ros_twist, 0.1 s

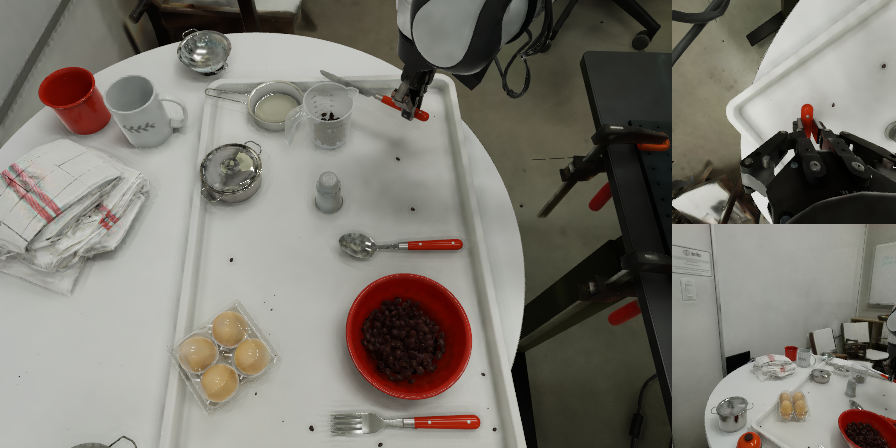R 469 -208 68, -2 0 -100, 49 87 -1, 15. Camera 567 308 645, 2 -45 -89, -100 -5 0

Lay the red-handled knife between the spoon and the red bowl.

twist: {linear: {x: -0.101, y: 0.068, z: 0.162}, angular: {x: 0.00, y: -0.02, z: 0.18}}
gripper: {position: 0.000}
